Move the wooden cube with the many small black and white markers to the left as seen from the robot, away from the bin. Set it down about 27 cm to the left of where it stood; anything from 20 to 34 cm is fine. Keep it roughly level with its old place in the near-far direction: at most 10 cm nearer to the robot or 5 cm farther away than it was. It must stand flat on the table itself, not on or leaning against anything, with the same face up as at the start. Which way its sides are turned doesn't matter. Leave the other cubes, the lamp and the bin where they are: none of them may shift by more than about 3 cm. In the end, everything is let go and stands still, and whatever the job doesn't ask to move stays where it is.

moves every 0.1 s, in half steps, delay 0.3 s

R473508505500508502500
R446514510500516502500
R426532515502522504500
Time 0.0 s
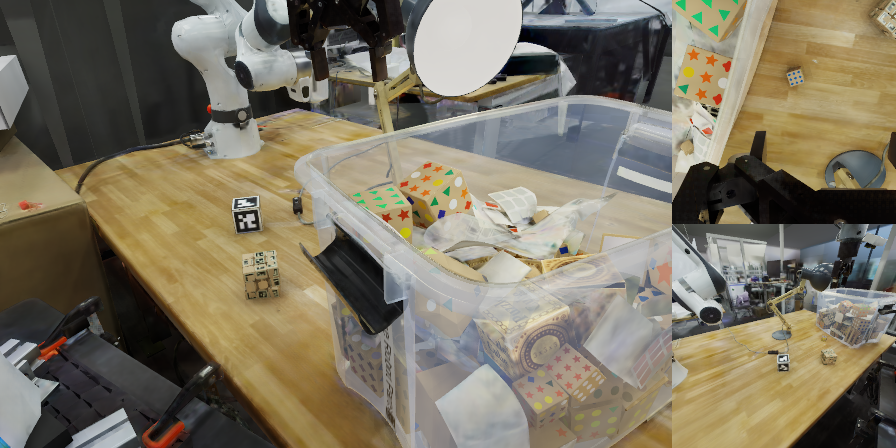C529 R509528390512599501426508566088e413425318

R415542518502526504500
R414550516504528502500
R432540512506524503500
R438546511506524503500
R441552509506526503500
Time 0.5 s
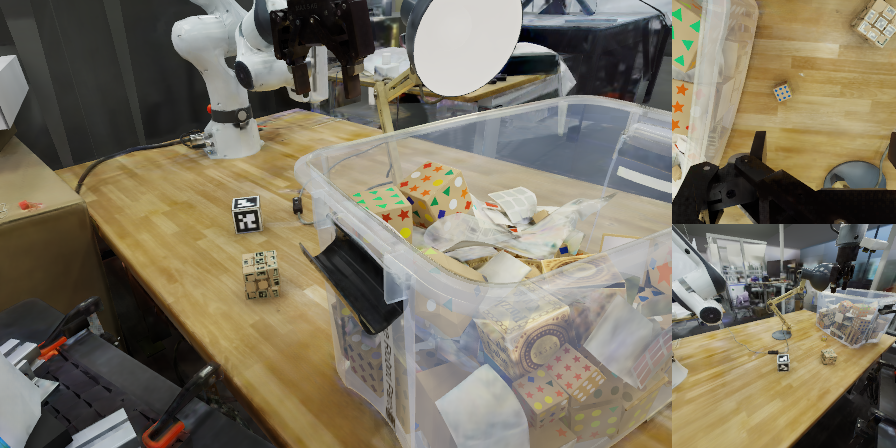C529 R497536393509600498434507575088e412425319

R438562511506528503500
R446552512504524502500
R450558512504524502500
R454566515504526502500
R452578516504530504500
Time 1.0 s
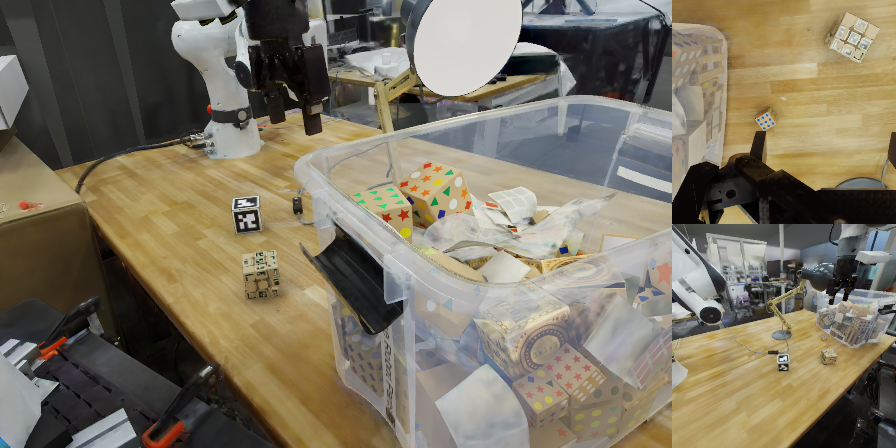C529 R488546394507600498444505583088e411425320

R460566513504524504500
R460570513504524504500
R462574514504526504500
R460580515504528504500
R466570514502524504500
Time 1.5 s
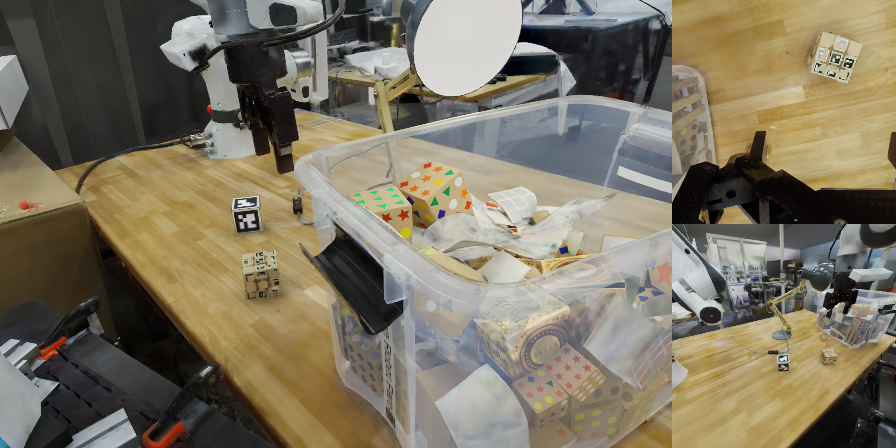C529 R479559396504600499458503591088e414425325

R470566513502522504500
R477556511502520502500
R480550512502518502500
R483544510502516502500
R485536510502514502500
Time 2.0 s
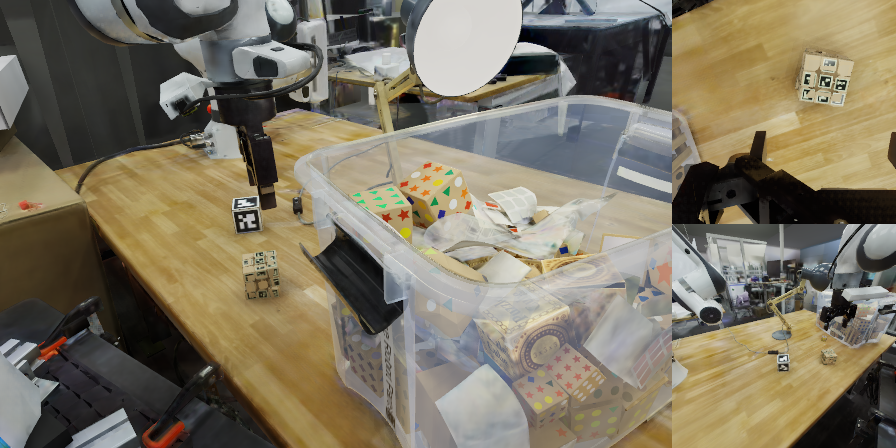C529 R474572397502600499470502595088e419426332

R487530511502512502500
R487524509502512502500
R489522509502510500500
R489520509502510500500
R489520509502510500500
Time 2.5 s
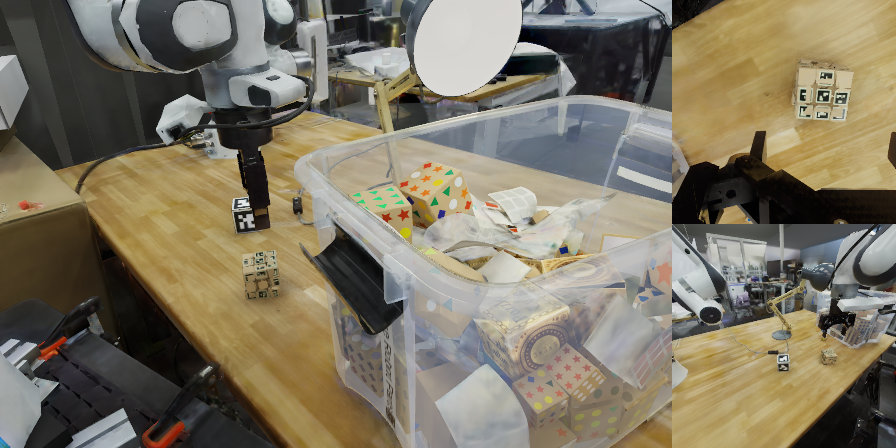C529 R472578397501600499476502597088e423428337

R489516509502508500500
R491510507502506500500
R491506507
R493502507
R493500507
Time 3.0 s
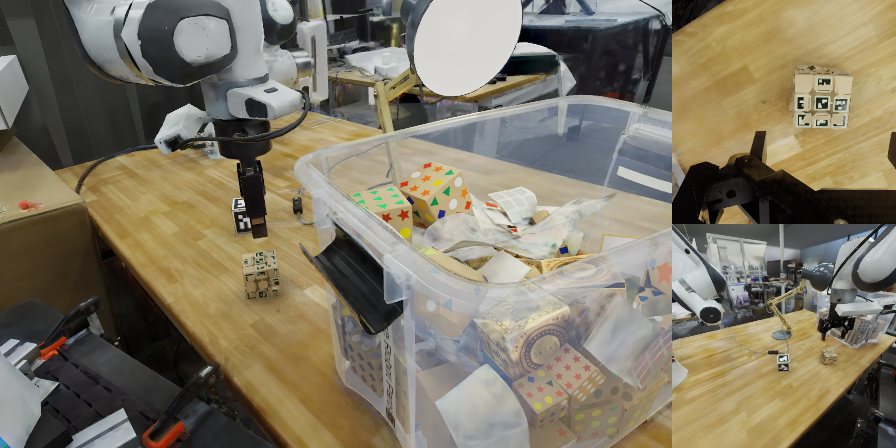C529 R471580397501600499479502598088e424428339

R493500507
R493500505
R496502502
hold
hold
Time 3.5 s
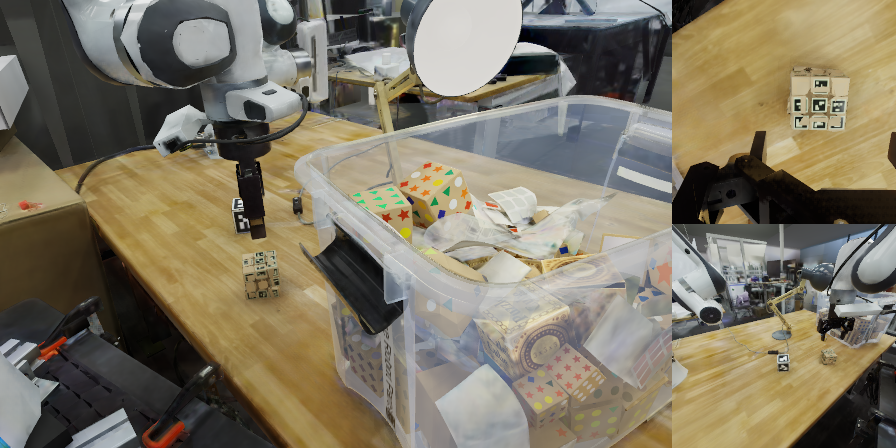C529 R471581398501600499480501598088e424429339

hold
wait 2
R500518502
R500536504
R500564504
R497586506
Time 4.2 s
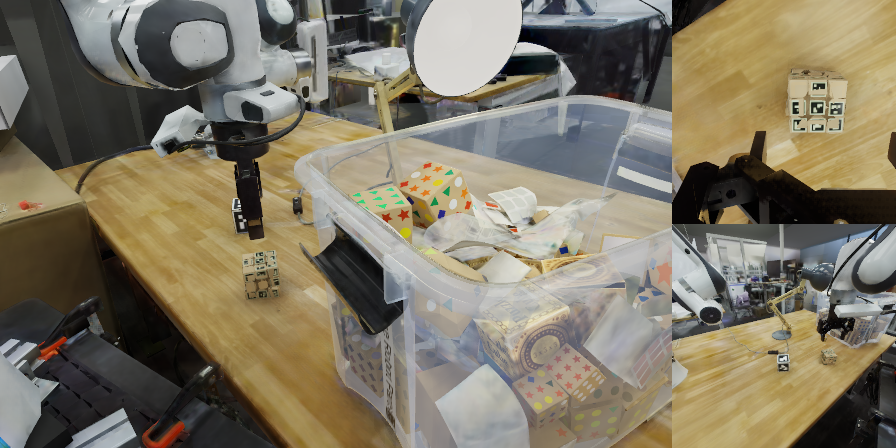C529 R470581398501600500480500598088e425429341

R497582506
R501584506
R505580509
R509570511
R509562511
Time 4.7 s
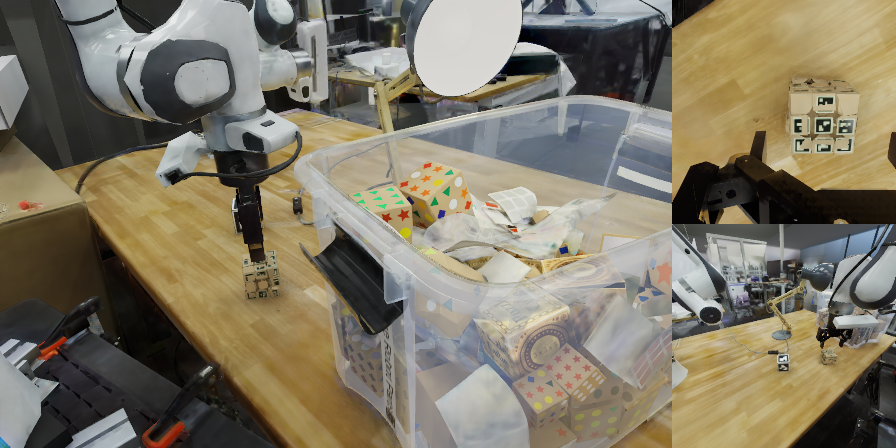C529 R469593398501600500481500598088e431434349

R509548509
R507534509
R507522509
R507512507
R507506507500498500460
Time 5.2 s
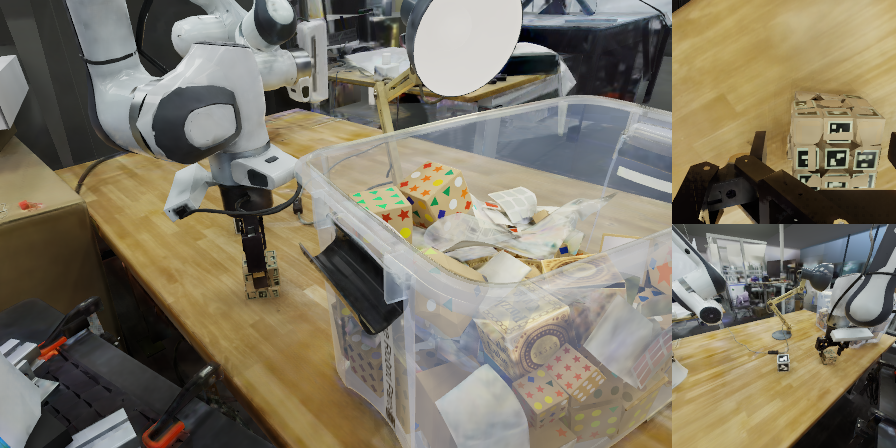C529 R469604398501600500481500598088e438440357

R507502507500498500460
R507502507500498500460
R507502507500498500460
R507502507500498500460
R505502505500498500460
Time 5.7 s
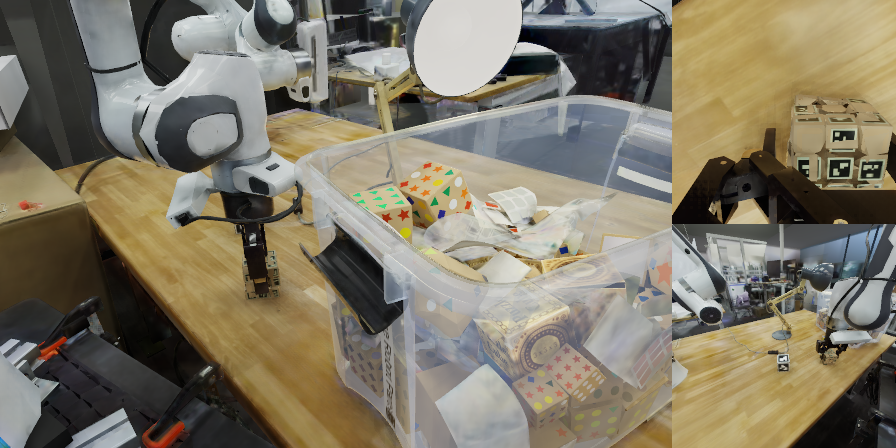C529 R469605398500600500481500598065e439441359

R504502502500498500460
R504502500500498500460
hold
hold
hold
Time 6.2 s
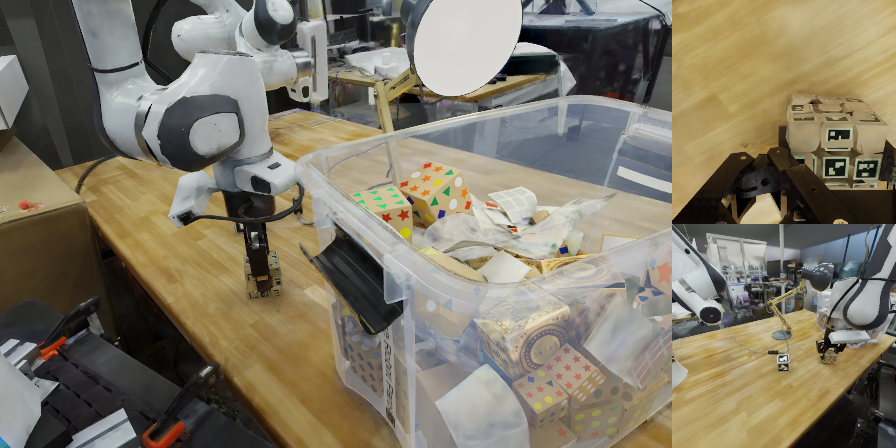C529 R470605399501600500481500598057e438440358

hold
R502484498
R500466498
R494434501
R485404504
R484410502
R484428496
R481452488
R480472484
R482482484
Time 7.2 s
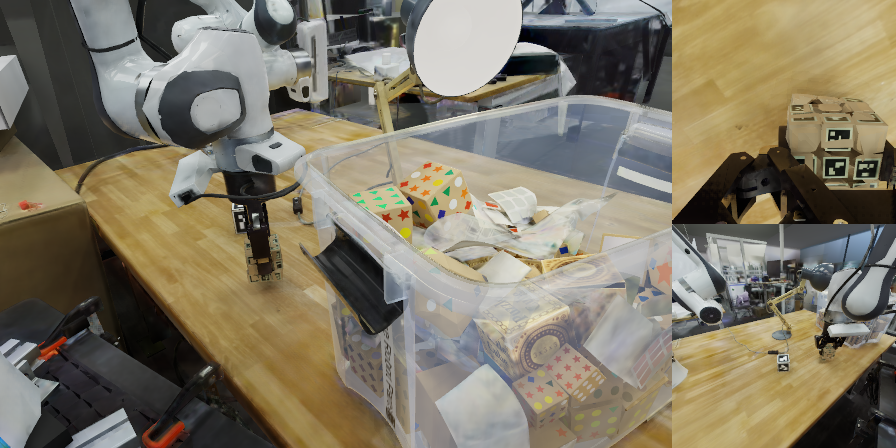C529 R471596402501600501480499598057e435437354

R484484486
R487482490
R491484495
R494488497
R498494500
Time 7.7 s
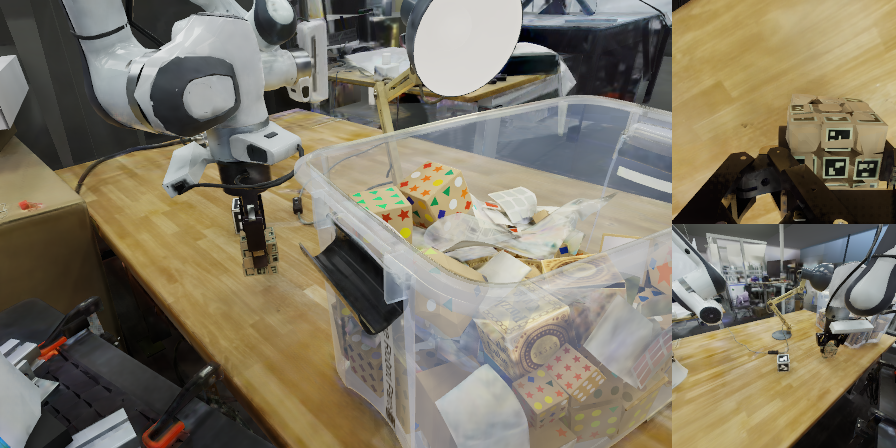C529 R469594400501600500479500598057e432435351

hold
R502504500
R502506500
R502506500
R502506500
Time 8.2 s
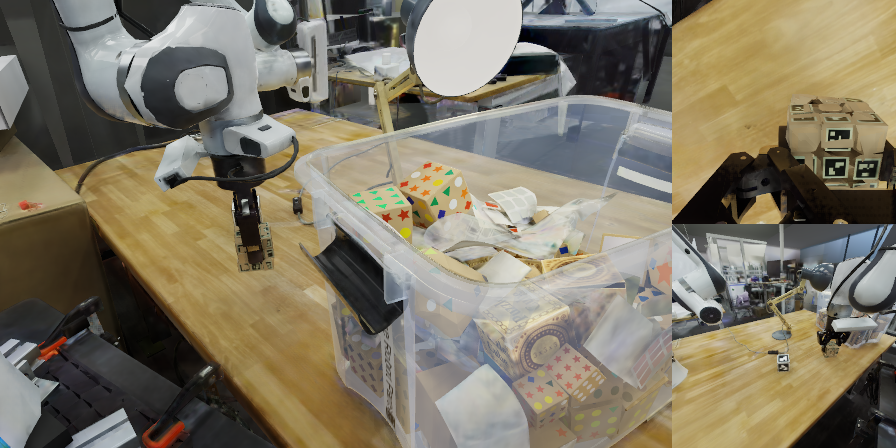C529 R468592399501600500479500598057e431433349

R504506500
R504506500
R502506500
R502504502
R502504504
R504502504
R504500504
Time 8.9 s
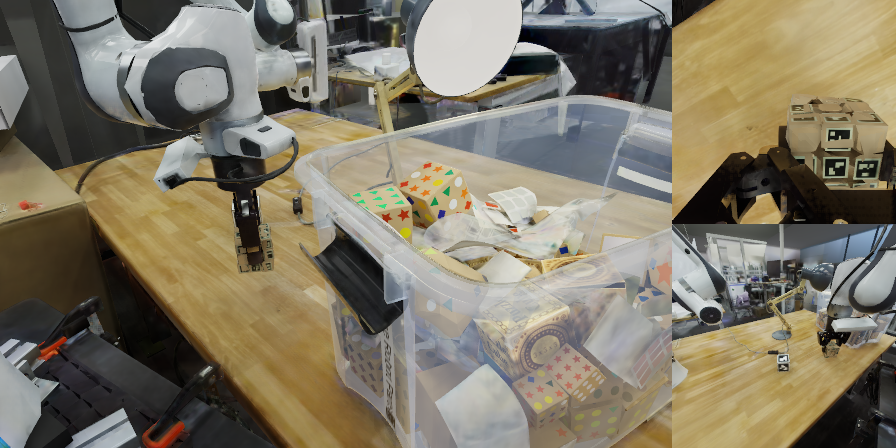C529 R468593399501600500480500598057e431433349

R505500505
R504500504
R504500504
hold
hold
R476492515
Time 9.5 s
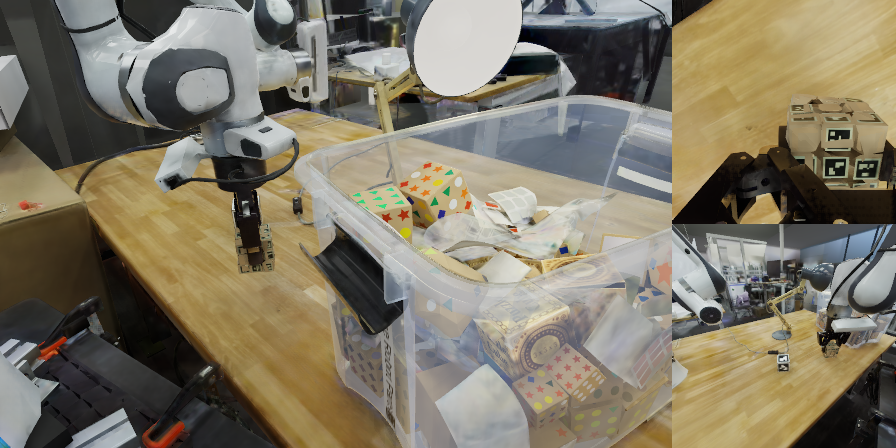C529 R468593399501600500480500598057e431434349

R450484530
R428482544
R416478550
R420476545
R420476543
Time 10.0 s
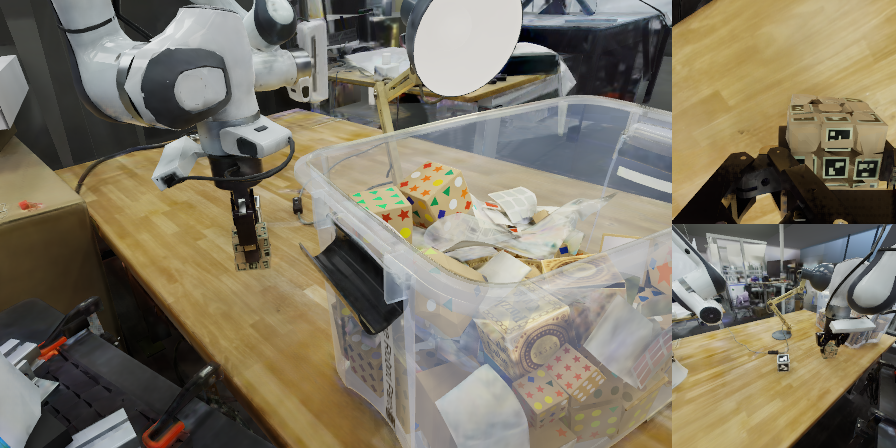C529 R462592404501600500480500598057e429434351

R421476541
R425478538
R423480539
R421484539
R425486538
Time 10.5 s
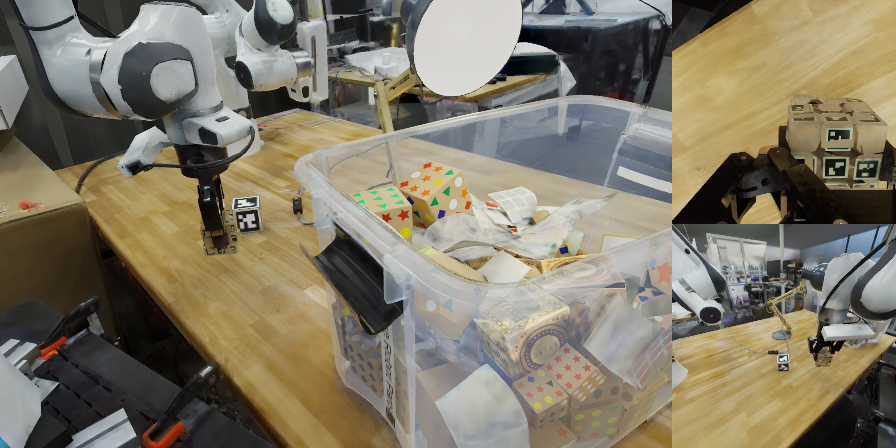C529 R447591414501600501480499598057e423433353

R425492539
R423498541
R429504538
R427518540
R431530540
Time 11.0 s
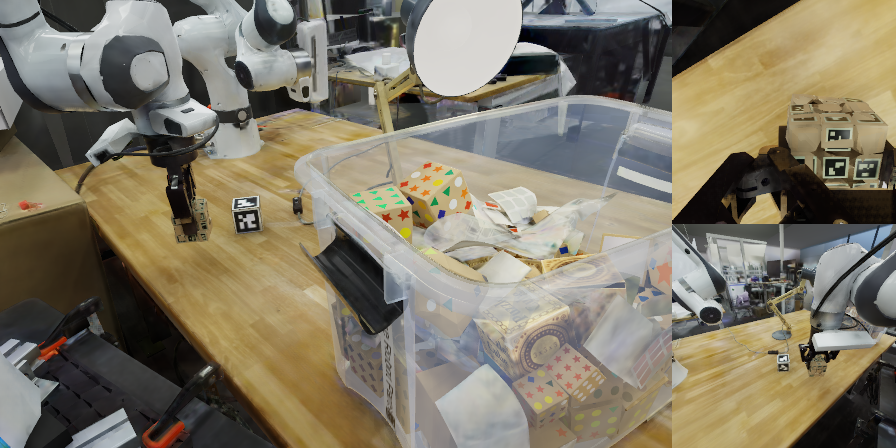C529 R434589422501600502480498598057e419434355

R435536539
R452546529
R469550521
R484548514
R493544511
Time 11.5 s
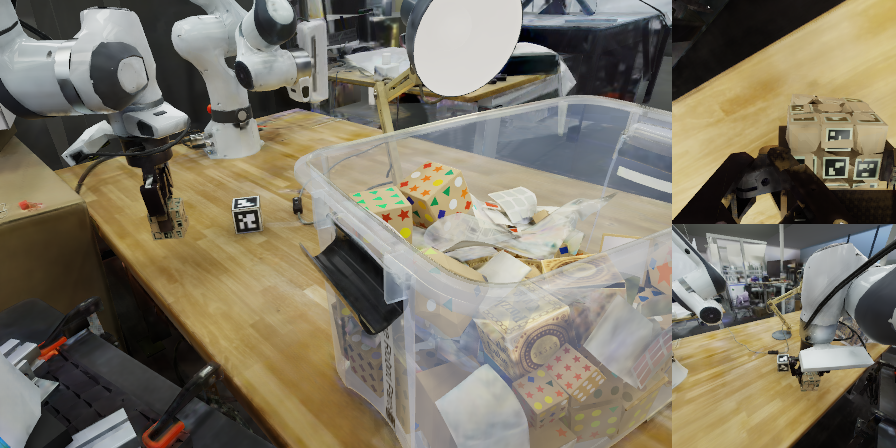C529 R421593429501600501480499598057e416437361

R497534510
R497526508
R499522506
R500520504
R502518504
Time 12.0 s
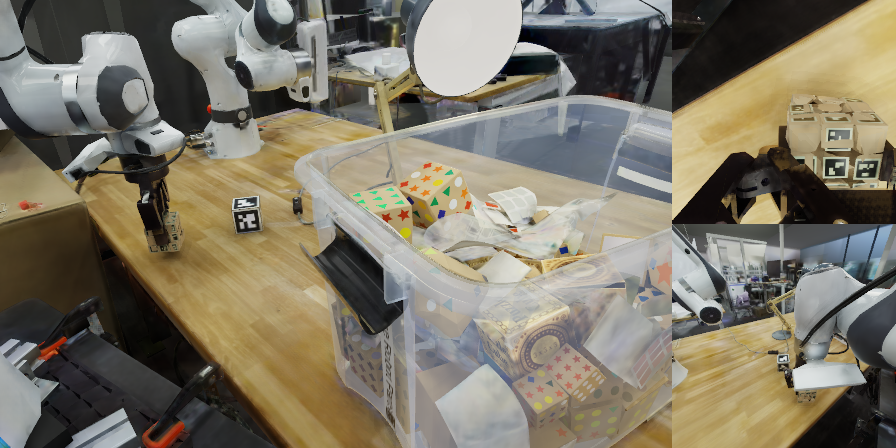C529 R419602430500600500480500598057e416442369

R502520504
R502514504
R500508502
hold
hold
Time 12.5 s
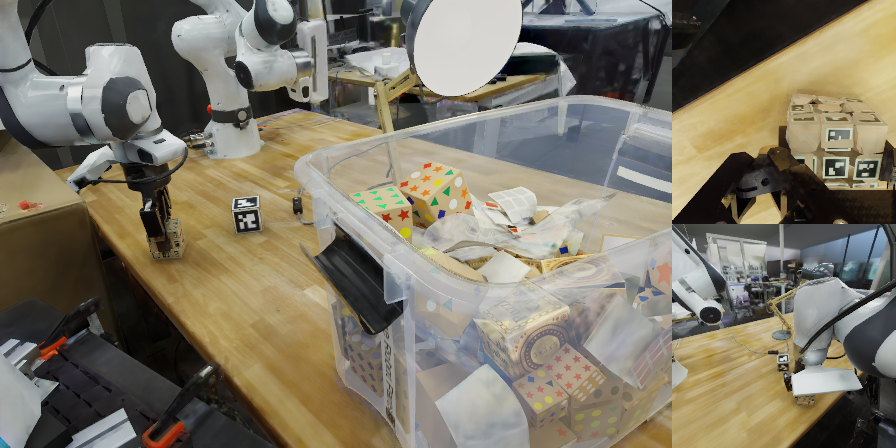C529 R419605431500600500480500598057e416444372

hold
R500502500500500500531
R500502500500500500531
R500502500500500500531
R500500500500500500523
R500500500500500500514
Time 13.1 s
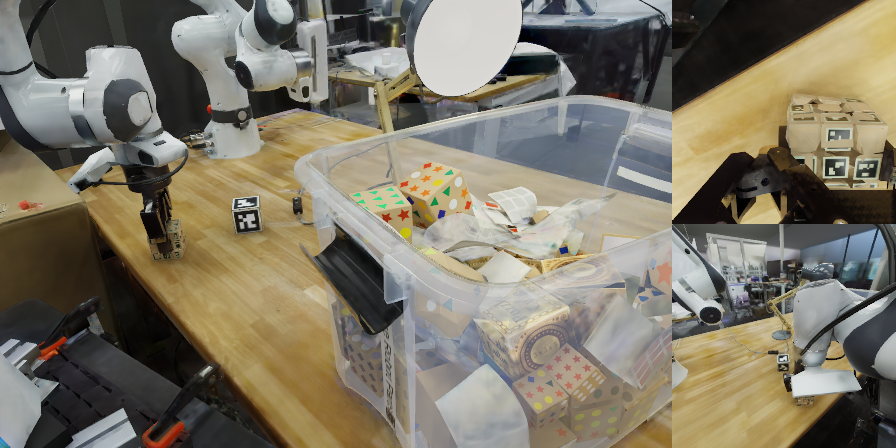C529 R419605431501600500480500598064e416444372

R502498500500500500505
hold
hold
hold
hold
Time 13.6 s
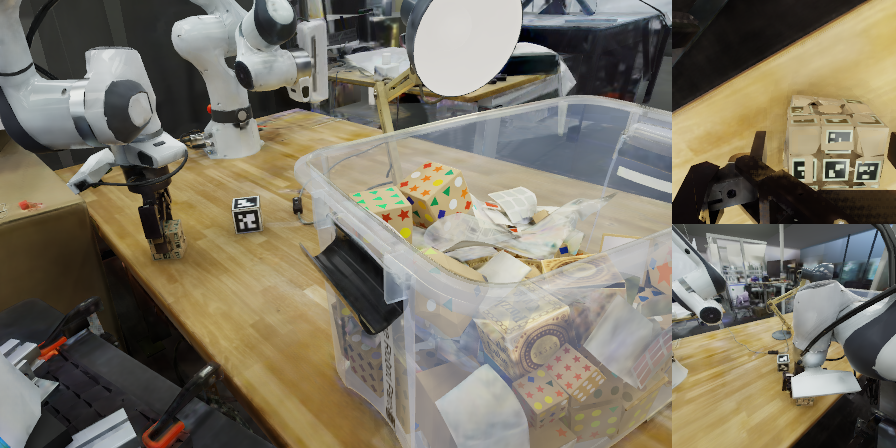C529 R419605431501600500480500598088e416443371

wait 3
R500474500
R500448500
R498404498
R497368494
R493346487
R490338479
R489382473
R488428468
R488470468498496504500
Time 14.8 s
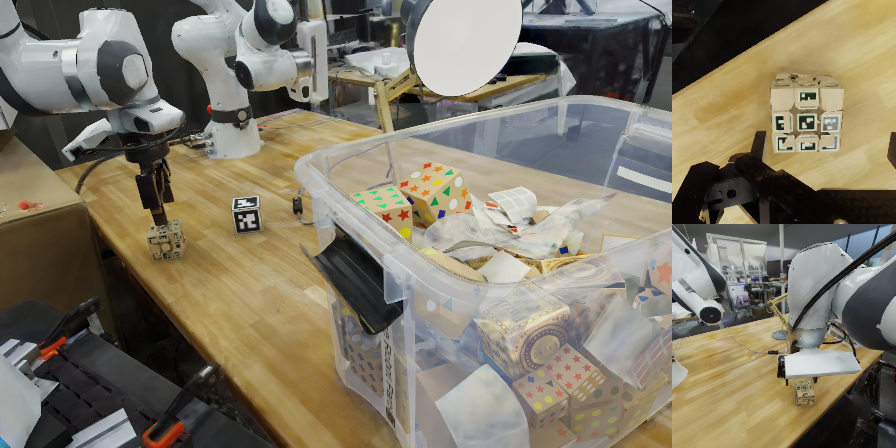C529 R420587435502600501481500598088e415436361

R487494472495496505500
R487502476495496505500
R488500482495496505500
R489498487
R493494491
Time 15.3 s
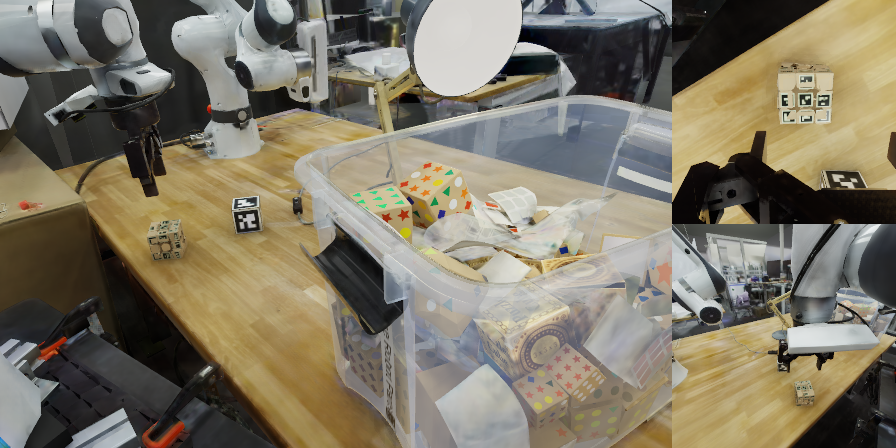C529 R420578433502600501481500598088e413431350

R496494496
R500494498
R500496498
hold
hold
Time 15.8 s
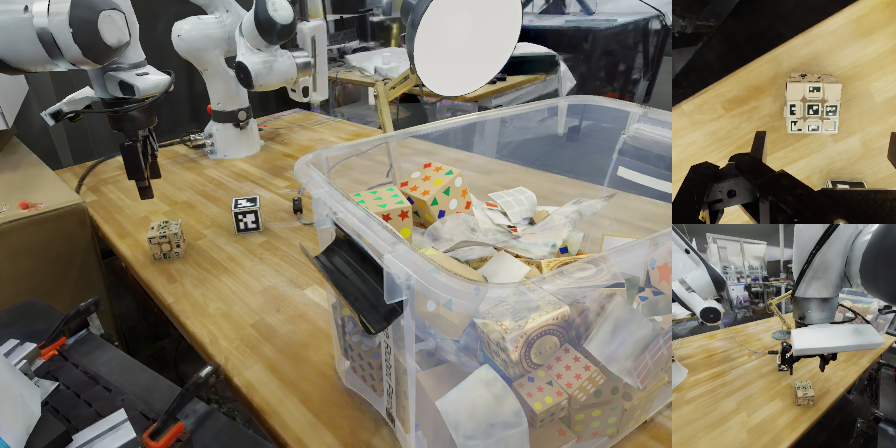C529 R419578431500600499480501598088e413431350

hold
hold
hold
hold
hold
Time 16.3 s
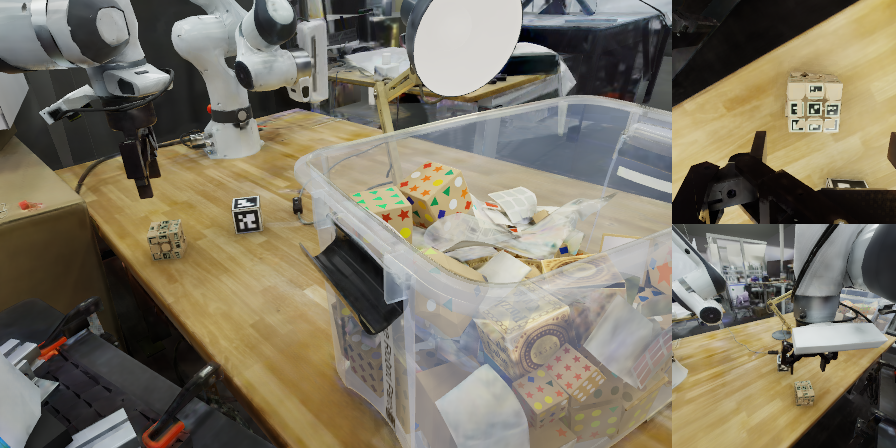C529 R419577431501600499480501598088e413430349

hold
hold
hold
hold
hold
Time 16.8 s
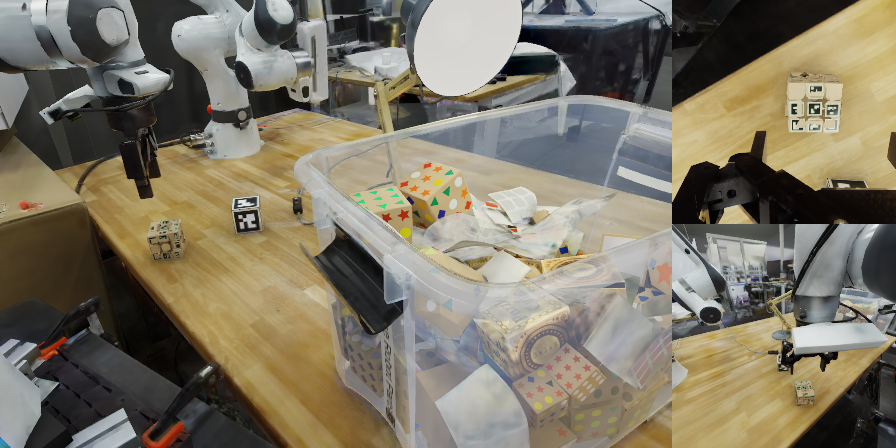C529 R419577431501600499480501598088e413430349

hold
hold
hold
hold
hold
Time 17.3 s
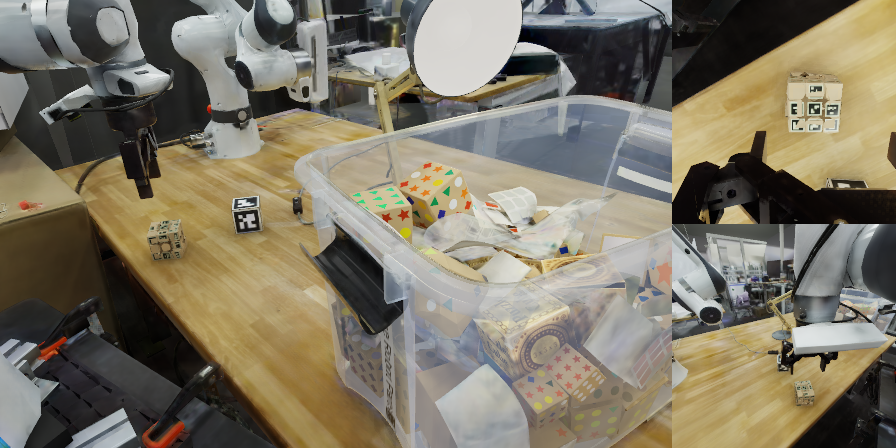C529 R419577431501600499480501598088e413430349

done
